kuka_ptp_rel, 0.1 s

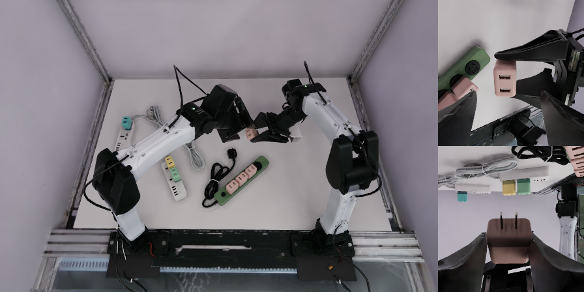R joints 13 109 92 -72 -40 95, 328 -87 178, -12 63 -77, -98 -18 1, 41. L joints -43 102 92 -37 4 -63, 322 -50 218, 46 -52 -72, 14 -76 64, 65. Camera -152 10 945, 49 3 -87, 1 -100 -3

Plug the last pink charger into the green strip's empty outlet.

R: GRIP(0.0)
L: PTP_REL {A1 -0.41, A2 0.59, A3 -0.51, A4 1.04, A5 -0.36, A6 -0.31}
L: GRIP(64.8)
